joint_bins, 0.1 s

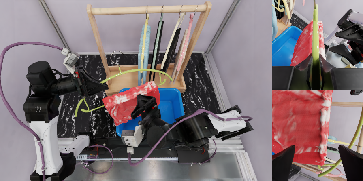R joints 105 83 112 -69 51 -48, 64 6 434, 62 67 -40, 38 18 90, 88. L joints -1 57 97 -54 69 -18, 130 144 485, 34 -94 -8, -79 -33 51, 10. Camera -165 22 957, 50 0 -87, -1 -100 -1

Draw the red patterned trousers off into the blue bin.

112 131 134 129 110 122 255 128 128 128 128 128 128 0
